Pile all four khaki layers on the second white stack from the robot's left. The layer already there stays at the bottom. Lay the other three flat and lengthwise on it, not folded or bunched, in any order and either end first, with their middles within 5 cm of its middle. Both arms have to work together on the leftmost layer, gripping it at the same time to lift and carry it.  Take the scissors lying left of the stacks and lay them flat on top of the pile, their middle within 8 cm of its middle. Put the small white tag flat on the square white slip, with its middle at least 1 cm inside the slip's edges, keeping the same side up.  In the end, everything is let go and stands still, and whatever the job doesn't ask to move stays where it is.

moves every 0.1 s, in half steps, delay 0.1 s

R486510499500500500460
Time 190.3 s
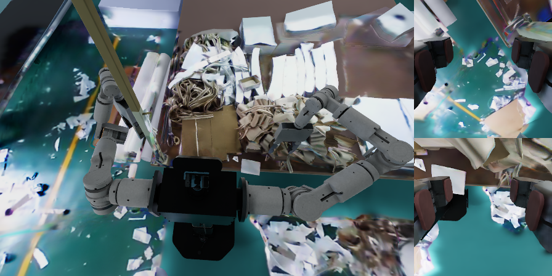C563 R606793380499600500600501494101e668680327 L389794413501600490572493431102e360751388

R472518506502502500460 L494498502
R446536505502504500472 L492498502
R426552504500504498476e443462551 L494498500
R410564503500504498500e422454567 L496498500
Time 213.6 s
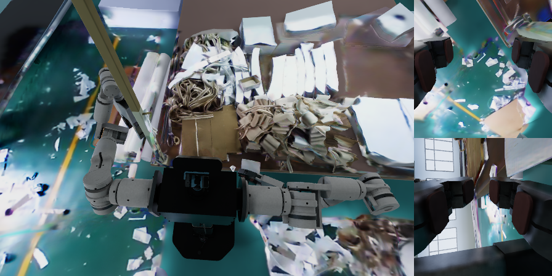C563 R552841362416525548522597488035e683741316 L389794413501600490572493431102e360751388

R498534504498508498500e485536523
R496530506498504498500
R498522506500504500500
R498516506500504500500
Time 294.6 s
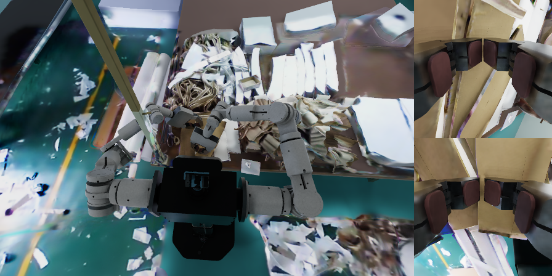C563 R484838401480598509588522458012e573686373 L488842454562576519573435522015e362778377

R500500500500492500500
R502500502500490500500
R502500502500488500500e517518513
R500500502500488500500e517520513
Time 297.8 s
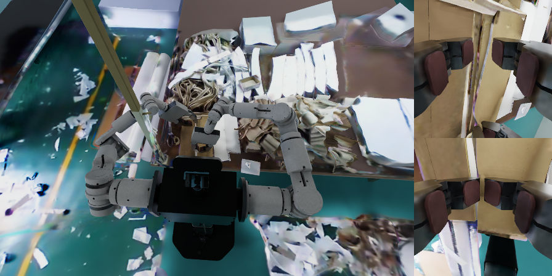C563 R485839401479598502597521491012e580696379 L473832454552584515583446512038e359765383

R507502510498482500500 L450494505503510518500
R507502510498484500500 L460500506503510514500
R504502508500486502500 L464506504501508510500
R502502506500490502500e500496498 L466510502501508510500
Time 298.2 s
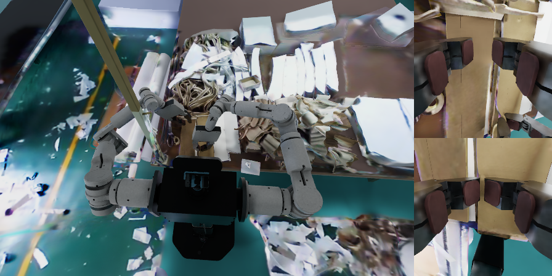C563 R487839404479598499598521504012e582700381 L463832454542590513590457505038e359759386

R504502504500494500500e494492496 L468516502501508510500e510504501
R504506504 L472518502500506508500e512512499
R500508500 L478520501500506508500
R500508500 L484516501500504506500
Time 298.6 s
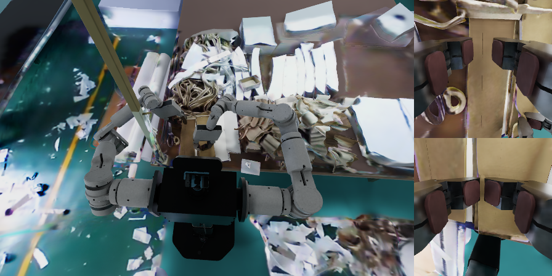C563 R488839405479598498597521506012e582700381 L454837455536593511593464500038e359758386

R500510500 L490510501
R500506500 L496504500
hold
hold
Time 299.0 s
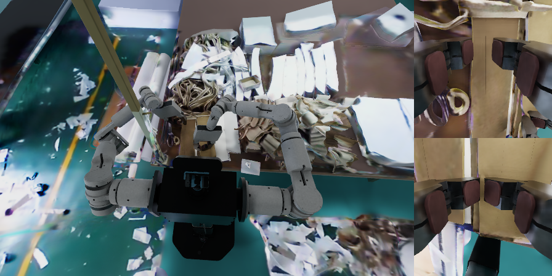C563 R488841405479598498597521506012e582700381 L453838455535593511594465498038e360758386

hold
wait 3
R500498500500500500514
R498496500500500500514
R496492500
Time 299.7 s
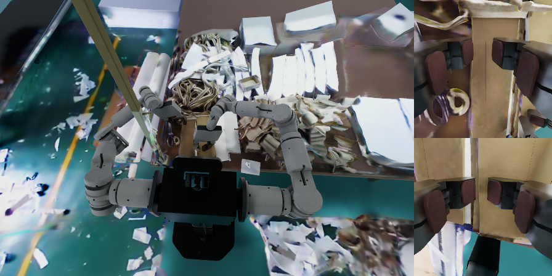C563 R488841405479598498597522507024e582700381 L453838455535593511594465498038e360758386

R494488500
R492484500500502498506
R490480501500504494507
R486482501502504492500
